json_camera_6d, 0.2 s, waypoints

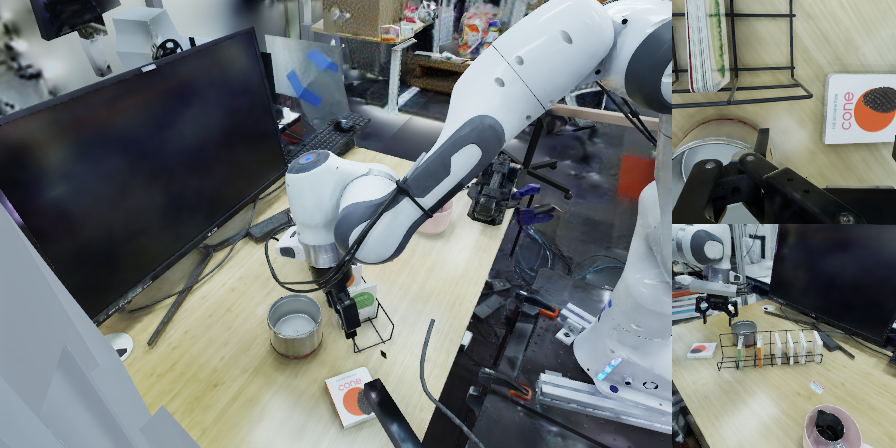R 12 187 825, 17 82 55, 37 46 -81, 84. Camera 798, 0 -78 -63
{"arm": {"position": [0.012, 0.187, 0.825], "rotation": [0.916, -0.333, 0.223, 0.365, 0.464, -0.807], "gripper": 0.084}}

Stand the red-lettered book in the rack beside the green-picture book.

{"arm": {"position": [0.027, 0.229, 0.803], "rotation": [0.921, -0.342, 0.189, 0.331, 0.424, -0.843], "gripper": 0.084}}
